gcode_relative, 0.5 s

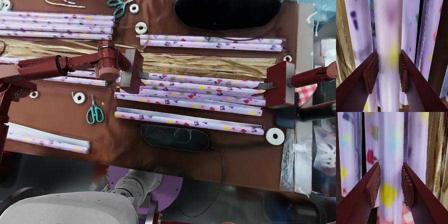R 516 -547 69, 1 34 -94, 100 -3 0, 23. L 531 -34 69, -1 -18 -98, -100 3 0, 23. Base. Camera 291 -211 820, 14 6 -99, 8 -100 -5

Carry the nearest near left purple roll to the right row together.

T1 G91 G1 X2.5 Y-1.5 Z-11.9 A0.1 B0.0 C-0.1 S18.3
T2 G91 G1 X3.2 Y-1.4 Z-11.8 A-0.1 B-0.1 C0.2 S18.1
